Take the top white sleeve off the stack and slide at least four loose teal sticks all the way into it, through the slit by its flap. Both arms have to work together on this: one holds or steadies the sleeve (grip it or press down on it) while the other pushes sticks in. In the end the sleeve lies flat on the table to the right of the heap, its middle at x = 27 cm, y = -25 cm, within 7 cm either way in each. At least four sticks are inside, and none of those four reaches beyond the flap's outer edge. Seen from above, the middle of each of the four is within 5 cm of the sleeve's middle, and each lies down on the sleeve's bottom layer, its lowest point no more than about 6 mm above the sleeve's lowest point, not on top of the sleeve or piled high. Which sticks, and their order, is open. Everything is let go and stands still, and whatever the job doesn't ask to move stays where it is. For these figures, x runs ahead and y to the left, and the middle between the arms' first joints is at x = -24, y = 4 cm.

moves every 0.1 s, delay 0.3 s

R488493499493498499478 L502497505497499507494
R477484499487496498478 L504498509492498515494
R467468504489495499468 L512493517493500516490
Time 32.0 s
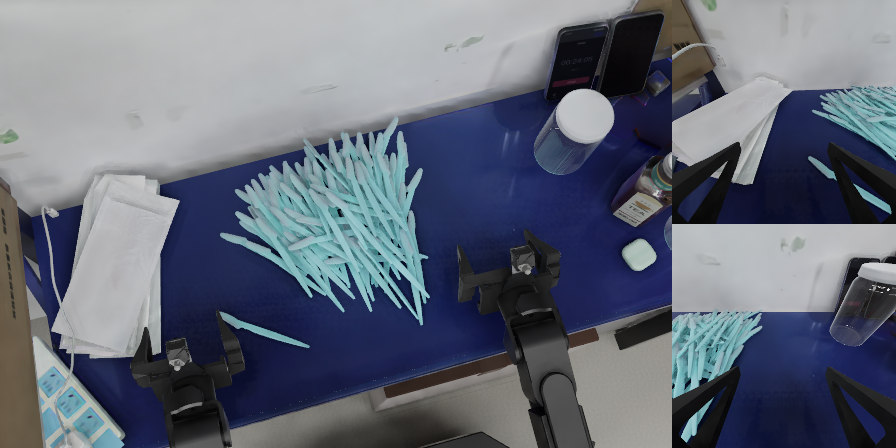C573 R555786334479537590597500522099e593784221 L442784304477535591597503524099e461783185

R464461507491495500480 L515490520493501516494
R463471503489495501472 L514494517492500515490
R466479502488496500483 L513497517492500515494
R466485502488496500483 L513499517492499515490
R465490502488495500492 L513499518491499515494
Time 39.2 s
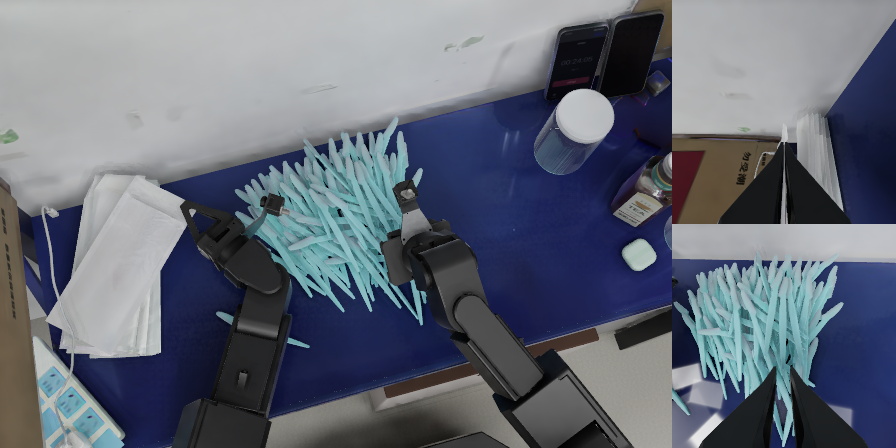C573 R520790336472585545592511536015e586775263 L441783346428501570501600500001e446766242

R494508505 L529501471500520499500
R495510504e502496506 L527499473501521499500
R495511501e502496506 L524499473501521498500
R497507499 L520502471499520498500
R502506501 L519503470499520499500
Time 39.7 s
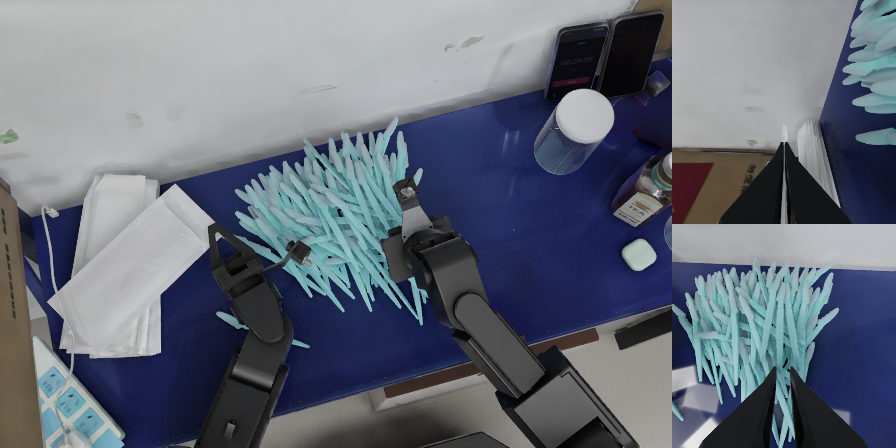C573 R520790338472584547593511536015e587774264 L453782338453499588499600501001e437769228

R502505501498500500484 L518502470500520499500
R502505501498500500484 L516504471499519498500
R504505501 L514504472498519499500
R504505501 L514504473498520499500
R503504501e508495506 L511504475499520499500
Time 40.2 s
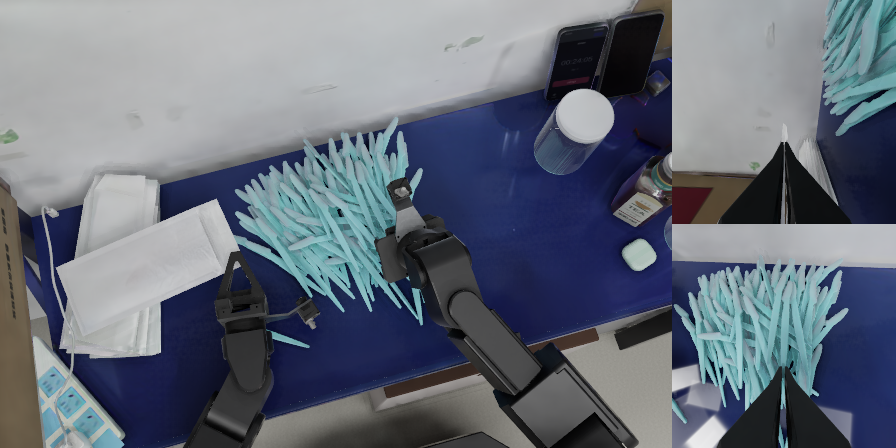C573 R518791337471584546592512537003e587773266 L462780327488498599499600502001e424765217

R501503500e507495506 L510506477498519499500
R501488496507498500498 L508507479497518499500
R500474492514498503498 L507505481498519499500
R498471477514492503498 L504503485499518499500
R496481461508486502498 L501504489499515500500
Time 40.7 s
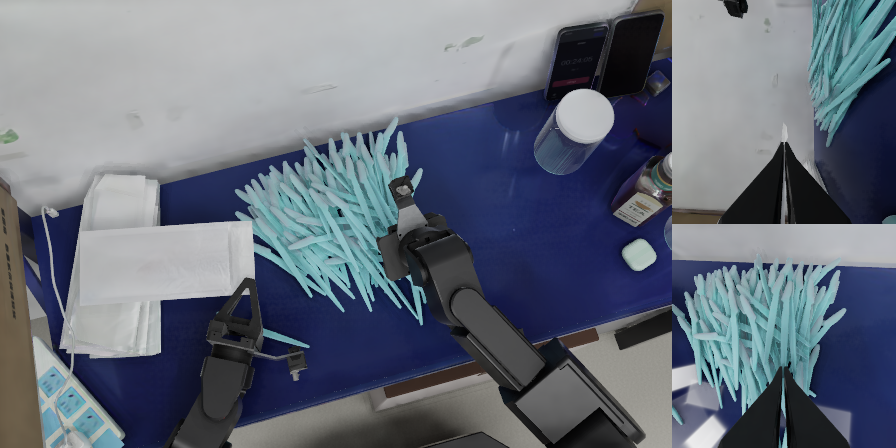C573 R519791338471584546592511537002e589772267 L467781317524498597500600502001e414758210

R497490466504488501498 L496503495499510501500
R497489467503488502498 L496502496499510501500
R495487463504485502498 L498502494499514500500e495494501
R497491465503487501498 L496503496499510500500
R496493464502487501498 L492502498500509500500
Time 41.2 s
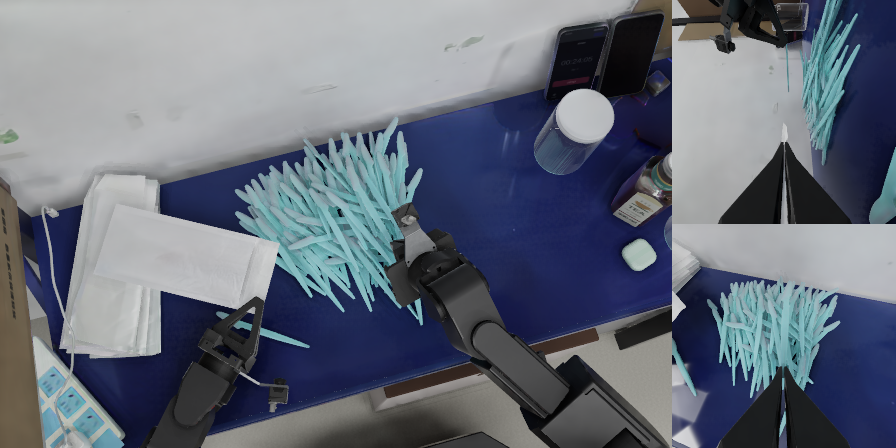C573 R518781330462574555585506552002e597773263 L470781310552499585500600501001e409753209

R493490462502485502498 L494498496500513500500
R495492466502487502498e519494497 L492499500500508500500
R494497470501488501498e516493501 L494502500
R492499473500487499498 L498505499
R490498475499488500498 L500503499
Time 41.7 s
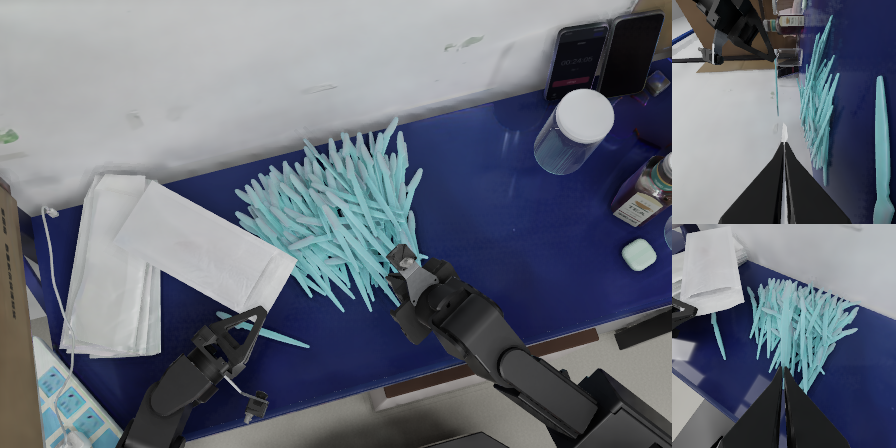C573 R516775316449571549571502571002e605771260 L471781307572498570500600502001e408750211

R493497483500492501498 L501502499
R494498487500493500498
R493500488499493500498 L501501499
R492499490499493500498
R493499493499494500498
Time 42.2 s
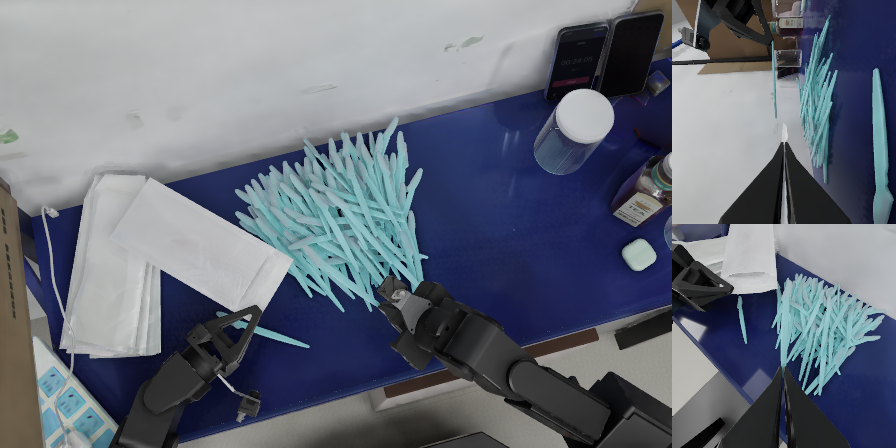C573 R513776307443572540558501582002e609769261 L470782307572499569500600501001e407750211

R494499494499495500498
R495502493499495499498
R494503493499495499498
R496502495498497500498
R499501497
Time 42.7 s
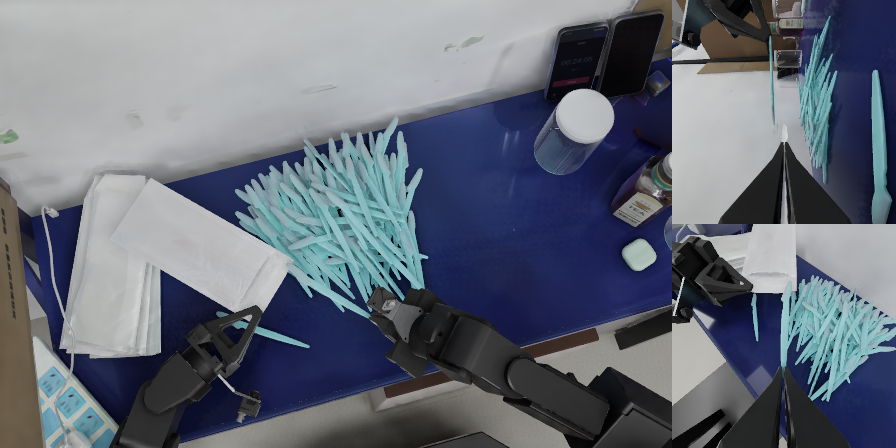C573 R510776303439572533549501587002e609768263 L470782307572499569501600501001e407750211

R499500498e503495505
R499500498e503496505
hold
hold
hold
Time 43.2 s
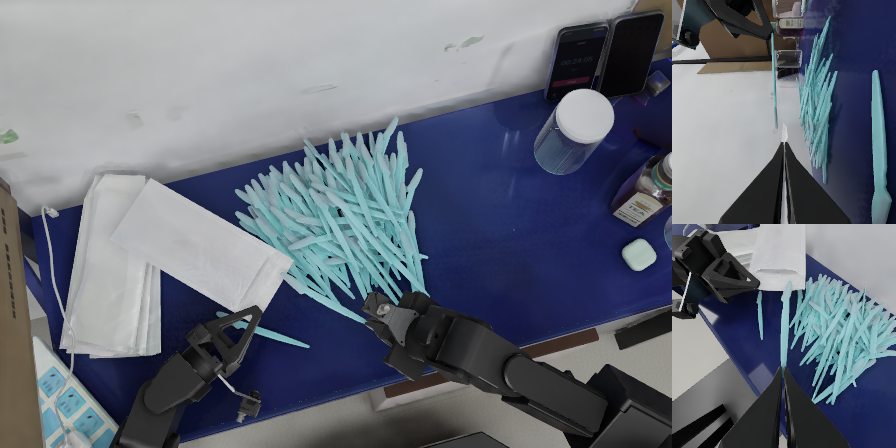C573 R509777302439573530545502589002e609767264 L470782307572499569501600501001e407750211

hold
hold
hold
hold
R496497501502498500498
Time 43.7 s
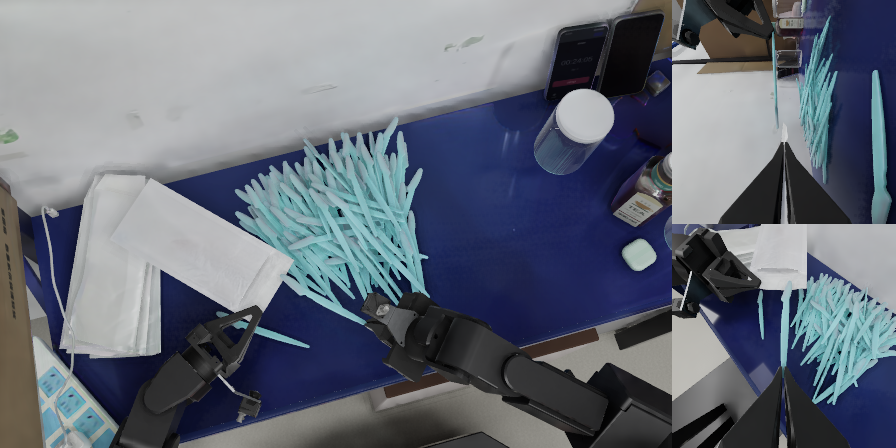C573 R508777301438573529545502589002e609767265 L470782307572499569501600501001e407750211

R492496501503496501498
R493496502502497501498
R498501501
R499506500499500498498
R498508500498500496498
R496509501498500496498
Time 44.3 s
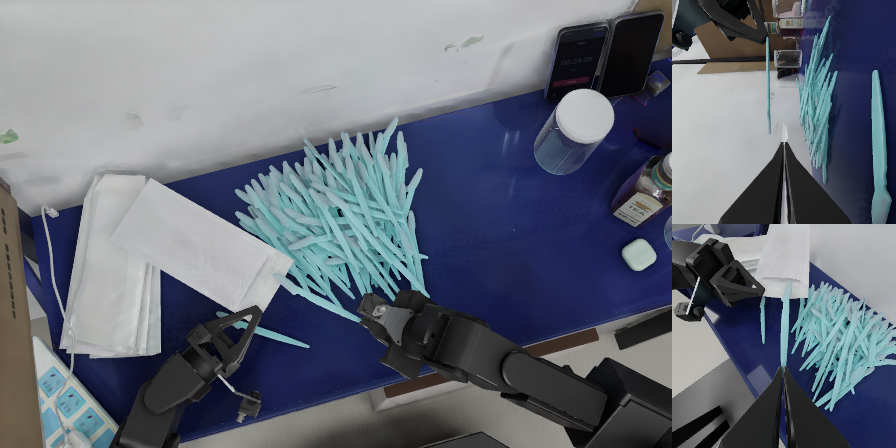C573 R507775302436571529542500591002e609766267 L470782307572499569501600501001e407750211

R494506503499500497498
R481504507498500497498
R467502513
R460501516
R465503515e466496519
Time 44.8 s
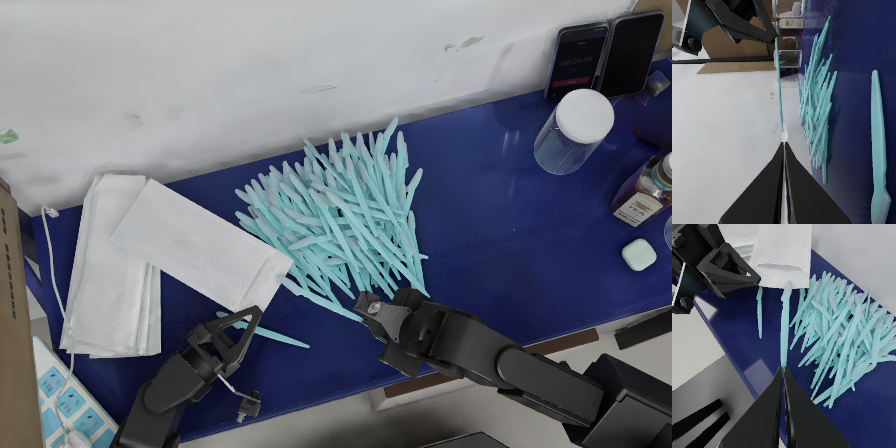C573 R507778303441576528542500591002e607765269 L470782307572499569501600501001e407750211

R468504515e470495518
R470503513
R476502508
R480502504
R482502505
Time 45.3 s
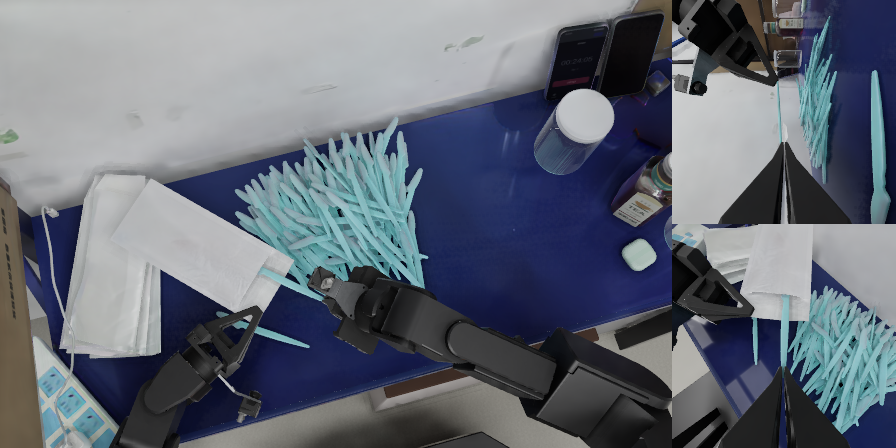C573 R493779311442577528542500591002e594764277 L470782307572499569501600501001e407750211

R481501504
R483501503
R485501502
R487501501
R487500501
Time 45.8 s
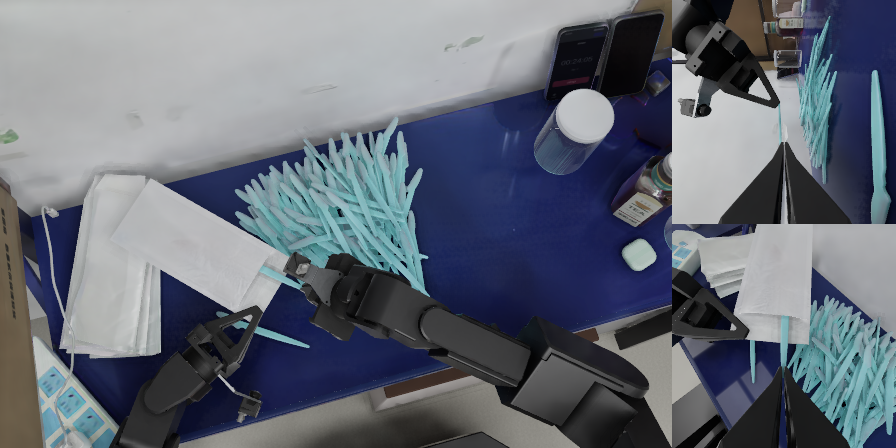C573 R486779315442577527543500590002e587763280 L470782307572499569501600501001e407750211

R487500500
R486500501
R489500499
R492500498
R493500497
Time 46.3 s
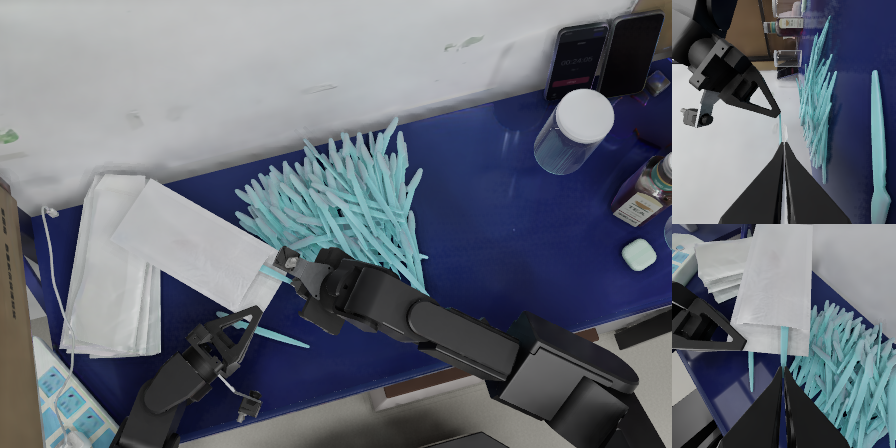C573 R482779317442577527543501590002e584762282 L470782307572499569501600501001e407750211

R493500497
R493500497
R495499497
R498499498
R499500499
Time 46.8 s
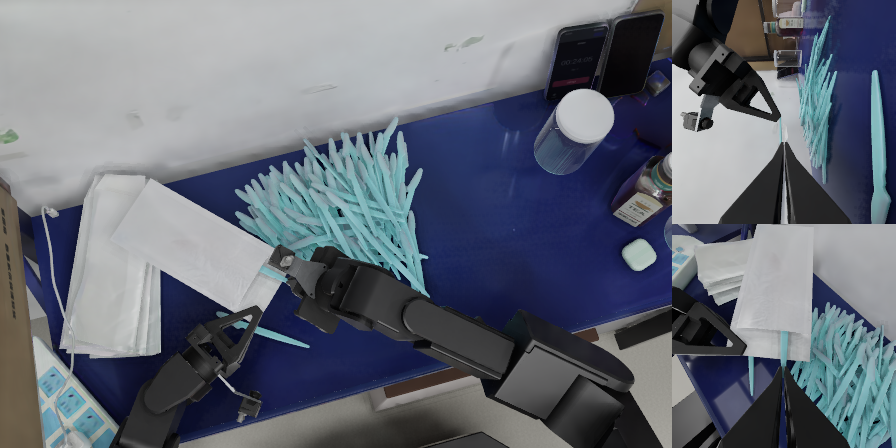C573 R481780317442577527543501590002e582762282 L470782307572499569501600501001e407750211

hold
R489500503500499499498
R479501508
R478500511
R484500510
R493502508
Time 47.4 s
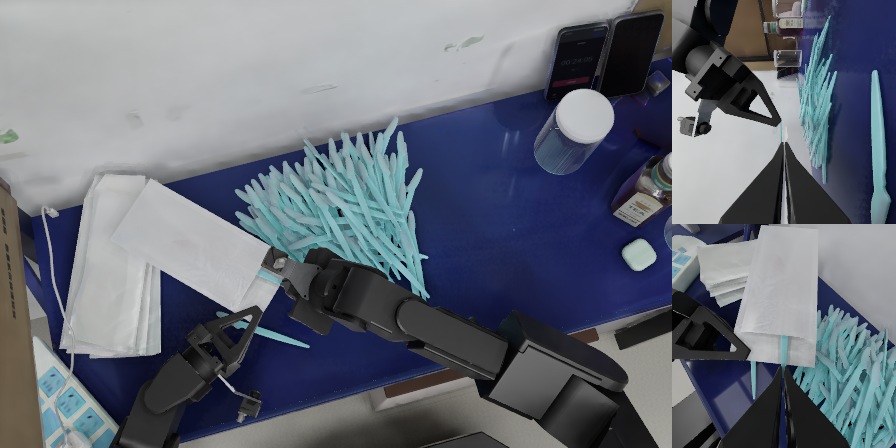C573 R478780317442577526542500591002e580762282 L470782307572499569501600501001e407750211

R495501507
R498500504
R499500502
R500500501500500500514
R500500501500500500510
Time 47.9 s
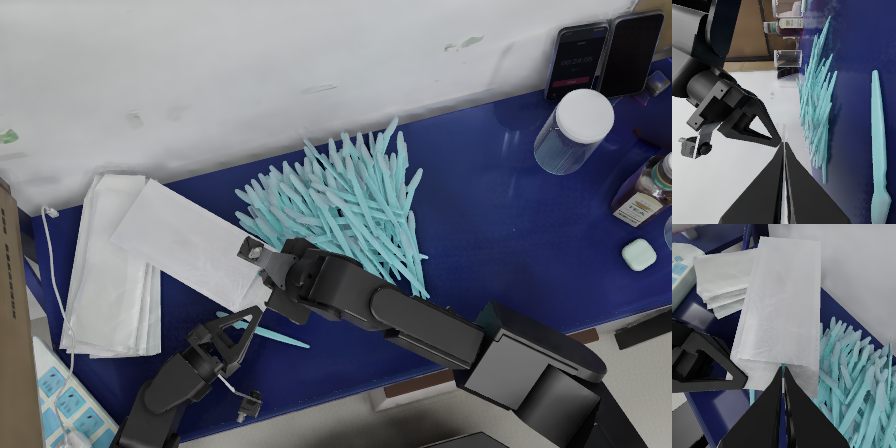C573 R471780320442577526542500591002e573759285 L470782307572499569501600501001e407750211

R500500501500500500507
hold
hold
hold
R508489496
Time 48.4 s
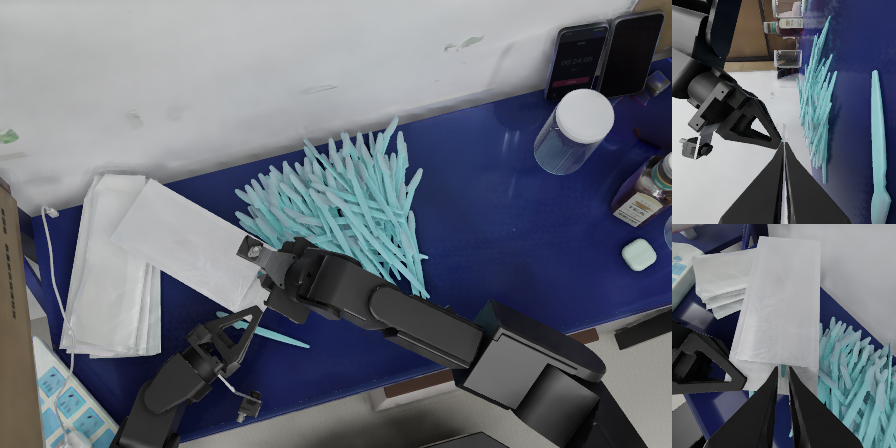C573 R471780320442577526542500591012e573759285 L470782307572499569501600501001e407750211

R517479492
R522481502502507499500
R528494518502515495500
R530505524502518492500
R530507523501518492500
R533507519501516492500
R537508519501516491500
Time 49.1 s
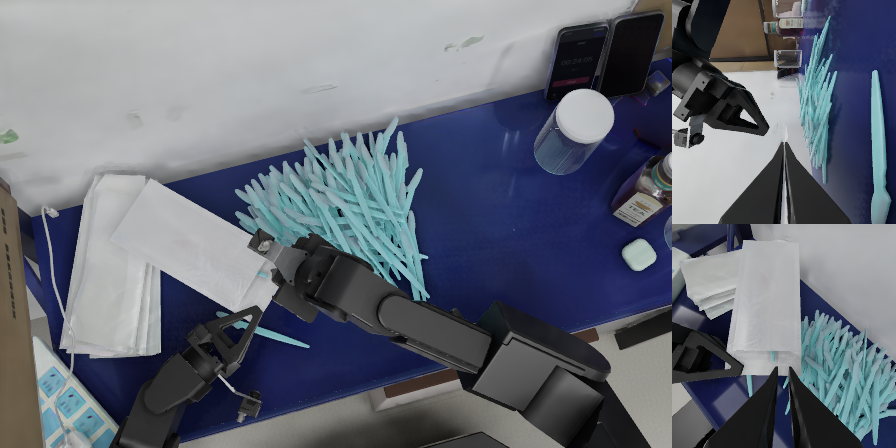C573 R478774322450580535553496585012e574759285 L470782307572499569501600501001e407750211

R531507514500511494500e515493507
R533507509500508495500e522492507
R540505508501508493500
R544504508502509493500
R529503503501506496500
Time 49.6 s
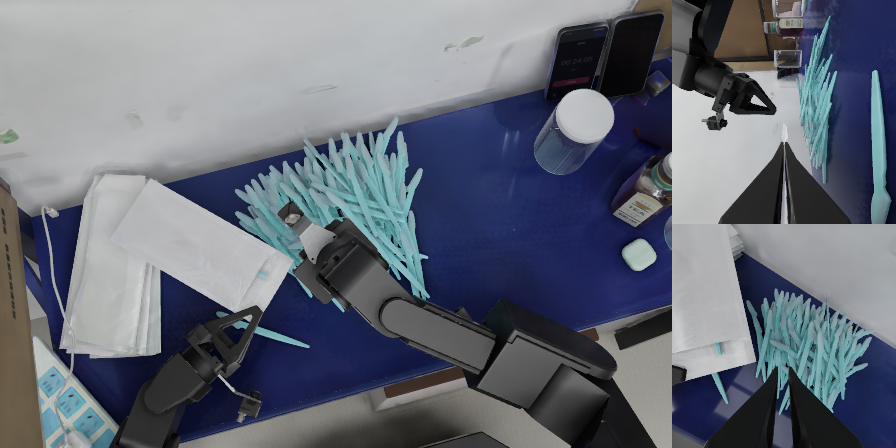C573 R491777330471584545571488569012e577758286 L470782307572499569501600501001e407750211

R530505501500505496500
R537507500500507494500e526493502
R546510502500509493500e532491503
R535508502500505494500
R521507506501503498500
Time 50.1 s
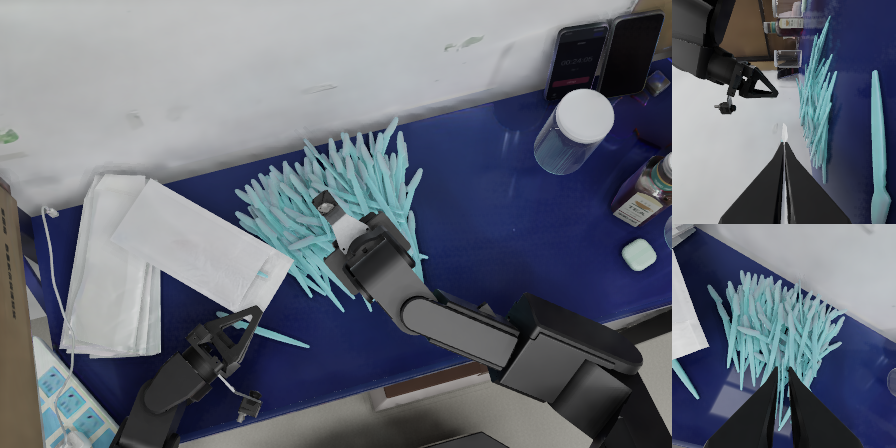C573 R505777333484585549578481559012e584756287 L470782307572499569501600501001e407750211

R515510507501503499500
R520516507499504497500e513493502
R522518507499504496500e514491504
R520516507499502495500
R514508508500503498500
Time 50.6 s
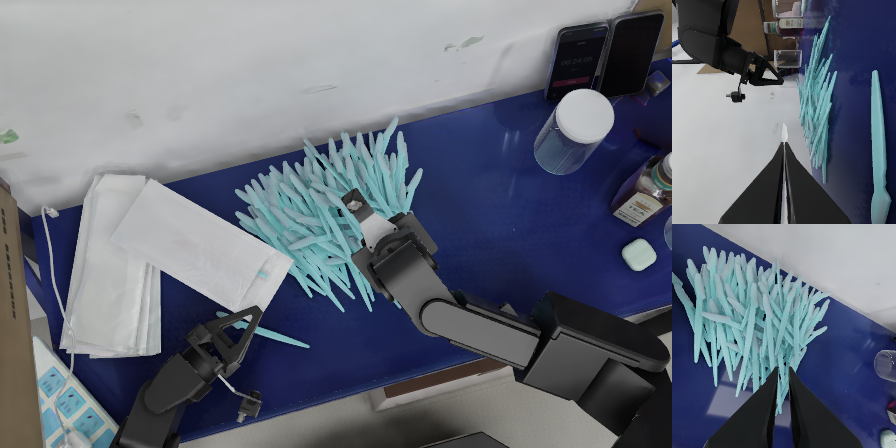C573 R515781335491586551581476554012e591754288 L470782307572499569501600501001e407750211

R512505507
R511507506e507492505
R511509505e507490506
R512508507500501497500
R510508506
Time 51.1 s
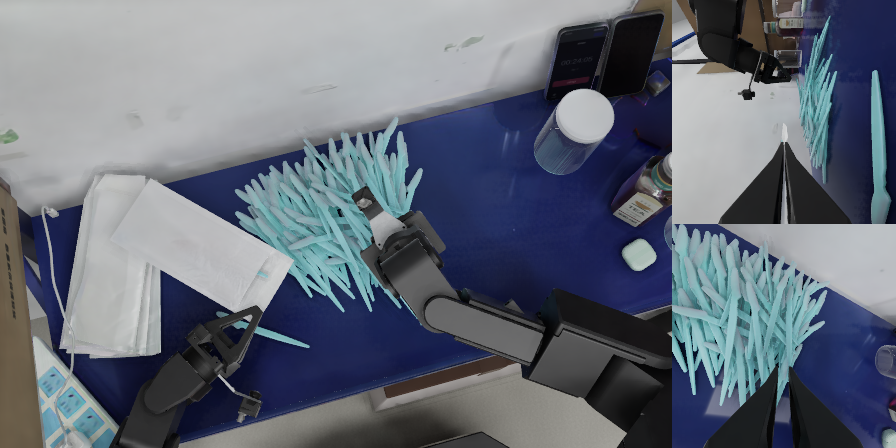C573 R519786337495586550582475552012e594752289 L470782307572499569501600501001e407750211

R509506504
R508504502
R507503501
R507503501
R507502501
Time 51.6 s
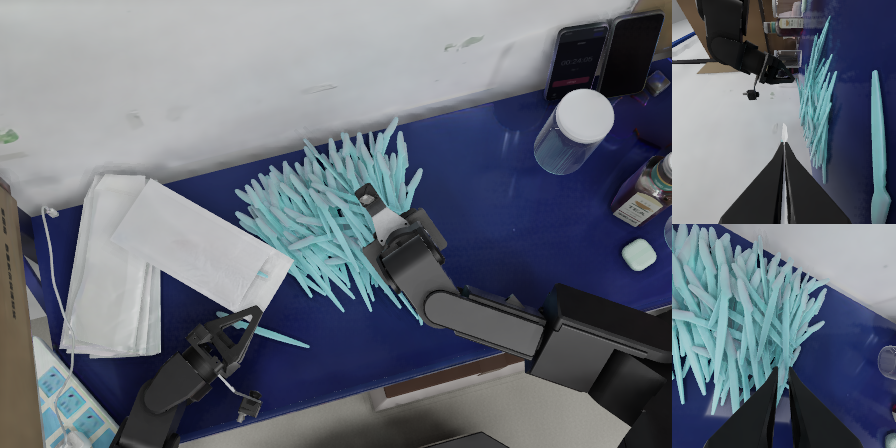C573 R520788339496586551582474551012e594750290 L470782307572499569501600501001e407750211

R505502501
R502501500
hold
hold
R500503500500500500506
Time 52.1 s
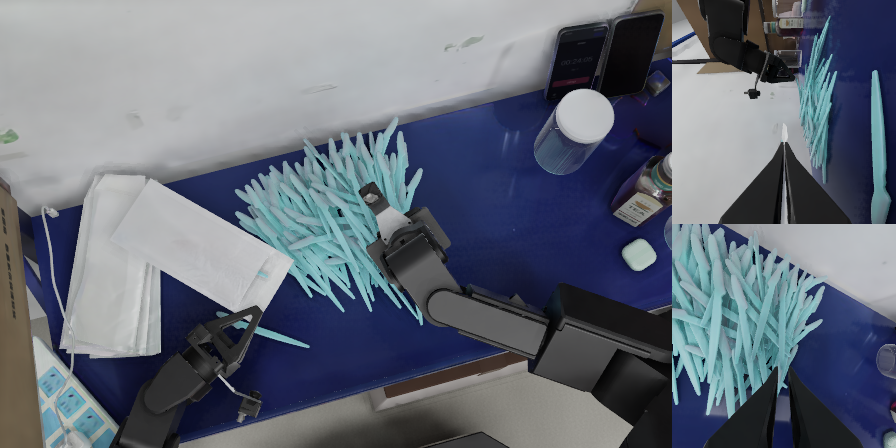C573 R522789339497586550582474550012e595750290 L470782307572499569501600501001e407750211

R500506502499500500506
R500509502
R500506501
R498505500e498494505
R496505500e497493506
R500501503
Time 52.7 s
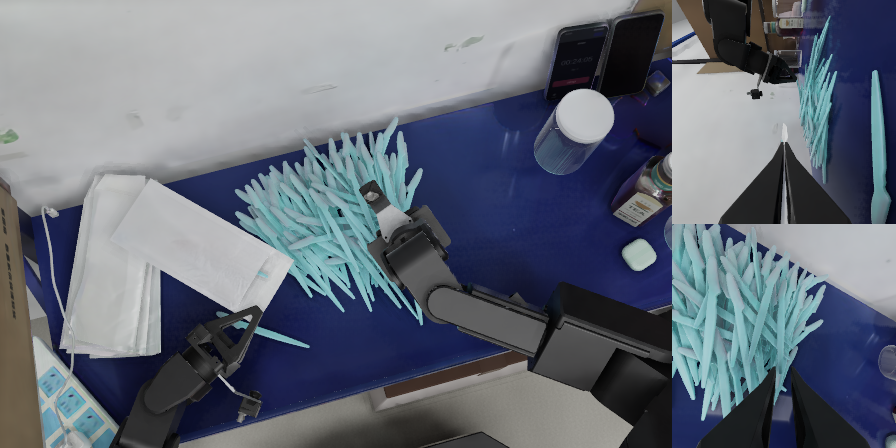C573 R522790340497586550582473550017e595750290 L470782307572499569501600501001e407750211

R502497504
R501497503
R500497503
R499497503
R499497503
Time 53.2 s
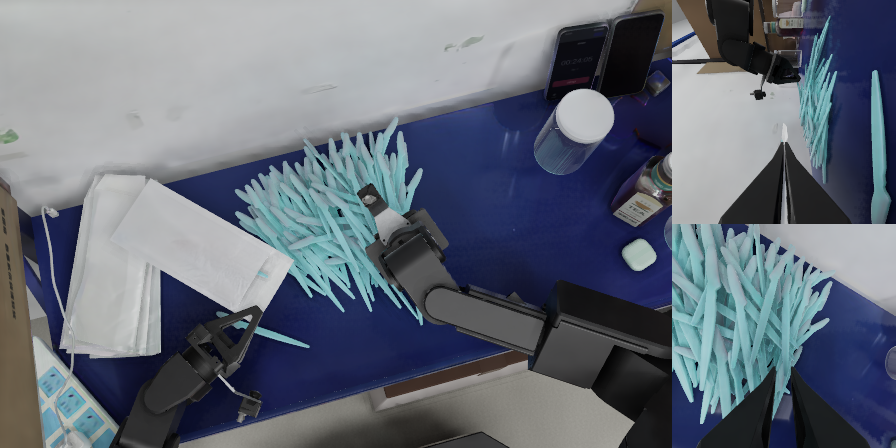C573 R522793340497587549582474551017e595749291 L470782307572499569501600501001e407750211

R499497502
hold
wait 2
R499500500500501500483
R499500500500501500483
R498500499500500500495
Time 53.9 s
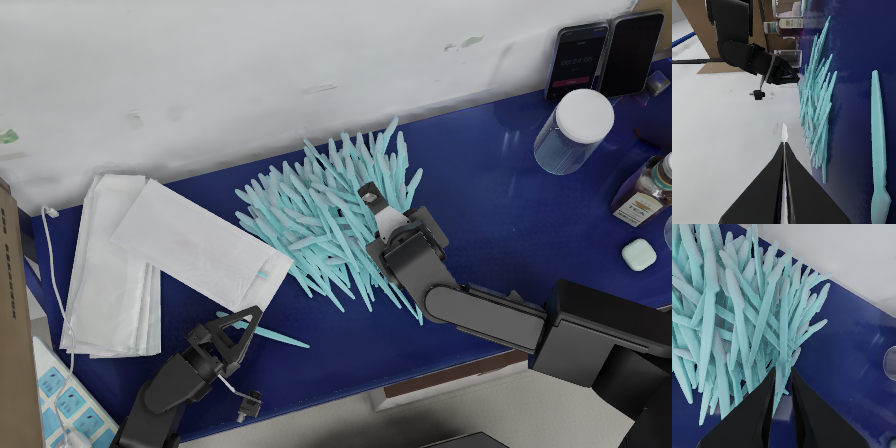C573 R522792340497587550582474551017e595748292 L470782307572499569501600501001e407750211

hold
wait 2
R499489498505501507497
R499477497510501513497
R496473479508495516497
R497482462504491514497
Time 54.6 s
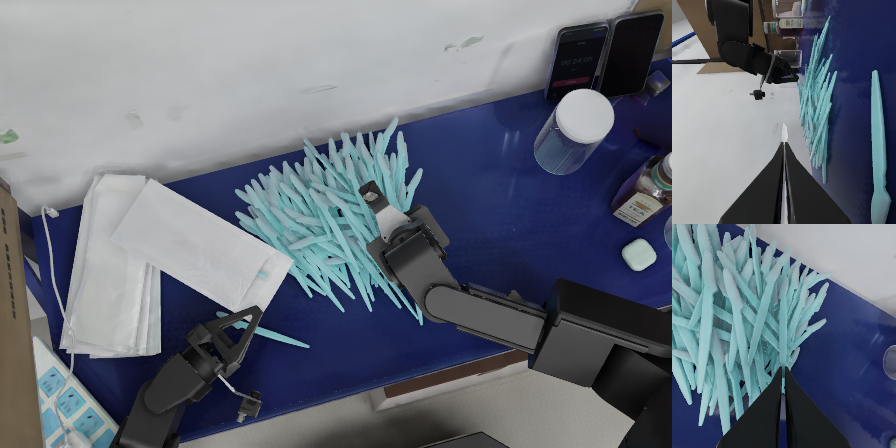C573 R522792341497586551583474549003e596749291 L470782307572499569501600501001e407750211

R494489455501488512497
R491490455499487510497
R494490461499489508497
R494491462499489508497
R494493461498488508497
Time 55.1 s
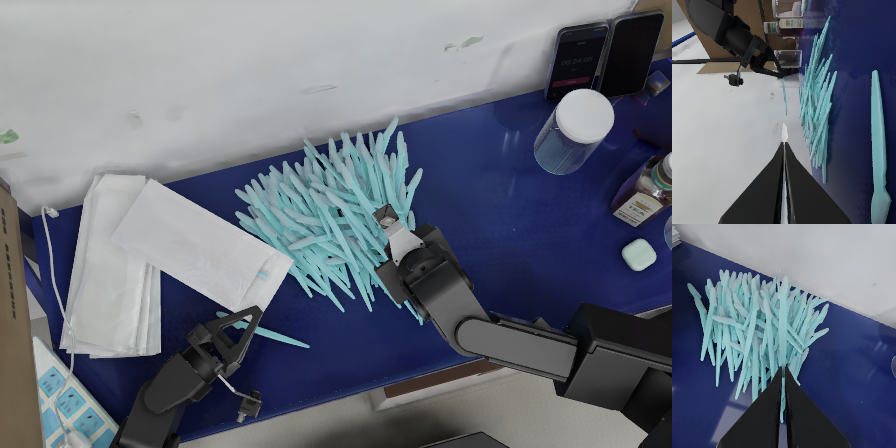C573 R518780331472577558582488556003e604752286 L470782307572499569501600501001e407750211

R496494462498489507497
R500497477499494504497
R498500480498493502497
R496502480498490502497
R497501480498490502497
